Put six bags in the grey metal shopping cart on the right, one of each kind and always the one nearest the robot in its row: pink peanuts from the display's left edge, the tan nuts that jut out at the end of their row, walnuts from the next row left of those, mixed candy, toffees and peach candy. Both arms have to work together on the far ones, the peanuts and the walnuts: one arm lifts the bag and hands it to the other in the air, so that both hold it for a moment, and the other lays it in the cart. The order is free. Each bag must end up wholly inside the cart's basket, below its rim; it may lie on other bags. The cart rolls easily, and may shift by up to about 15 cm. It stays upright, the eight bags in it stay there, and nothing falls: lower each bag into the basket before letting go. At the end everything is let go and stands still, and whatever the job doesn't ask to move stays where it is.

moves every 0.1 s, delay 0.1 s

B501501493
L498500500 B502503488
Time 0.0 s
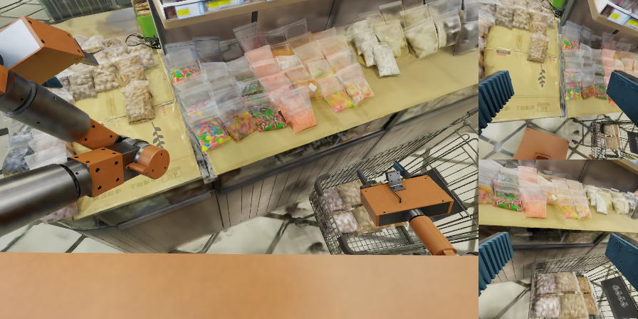C557 R602642335501538592595471512088e624635194 L416578358501567574589466530088e445598320 E500558

L498500501 B502504484
B503505481
B503505480
B504505480
B504504479
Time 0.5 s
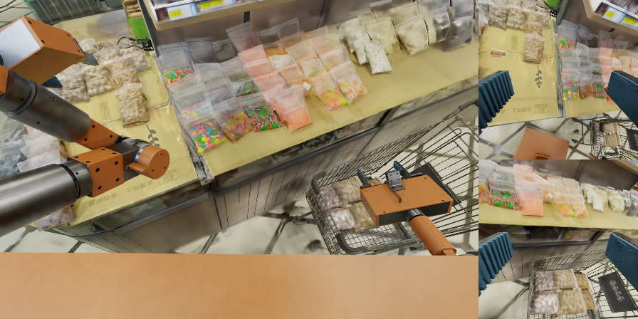C558 R598643334500538592595471512088e621636193 L412579356500567574589466531088e441599317 E500558

B504505479
B503505479
B503505479
B503505479
B504505479
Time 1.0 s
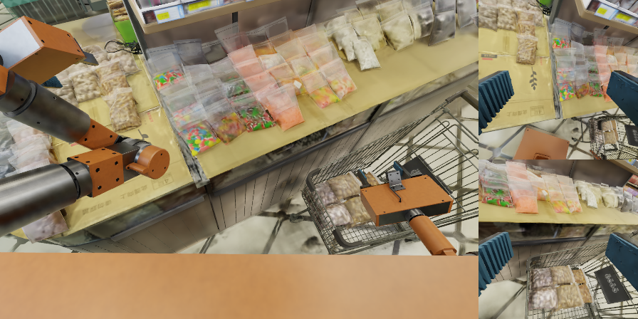C558 R598643334500538592595471512088e621636193 L412579356500567574589466531088e441599317 E500558

B504505479
B504505479
B503505479
B503505479
B503505479
